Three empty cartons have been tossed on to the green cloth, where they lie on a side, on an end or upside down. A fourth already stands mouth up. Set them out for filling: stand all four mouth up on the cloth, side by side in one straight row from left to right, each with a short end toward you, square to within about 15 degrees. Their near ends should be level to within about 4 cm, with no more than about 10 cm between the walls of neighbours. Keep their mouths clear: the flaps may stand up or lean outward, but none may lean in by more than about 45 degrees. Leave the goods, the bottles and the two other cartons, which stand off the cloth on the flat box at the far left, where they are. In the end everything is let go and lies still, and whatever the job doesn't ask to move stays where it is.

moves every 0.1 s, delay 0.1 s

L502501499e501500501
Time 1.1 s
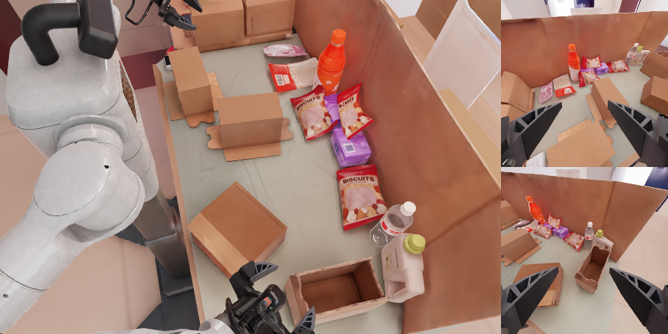C559 R519659280562558554565501424089e400626248 L461659471579561489487500401090e362660430

L507502497500503499500e504502504
L514504494500507498500e508503509
L522506492500511497500e512504514
L528508488500514496500e516505518
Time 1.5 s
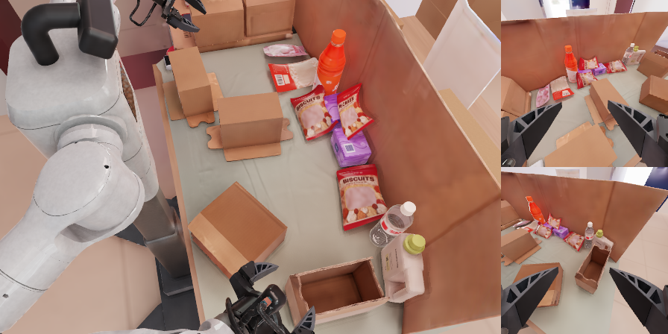C559 R519659280562558554565501424089e400626248 L467661469579558481476501403090e366661434

L533509485501516495500e519505521
L536511481502518495500e522504523
L538513478502520496500e525502526
L539515476503521496500e527500528
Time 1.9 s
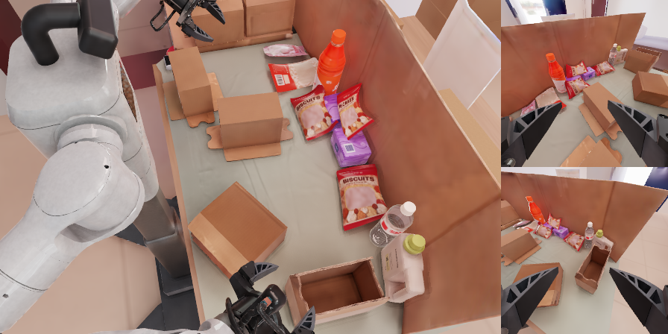C559 R519659280562558554565501424089e400626248 L480666462576554464455505411090e373662441

L537517475504522496500e528497529
L534520474505523497500e529494529
L530523476506522498500e529491529
L525525479508521499500e529488528
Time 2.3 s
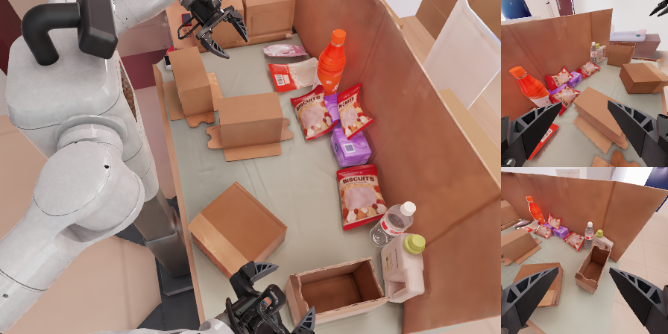C559 R519659280562558554565501424089e400626248 L494676450562555444427514433090e385659453

L519527483508521500500e527486526
L513529488509520501500e526483525
L507531494509518502500e522481523
L502531501510516503500e519480520
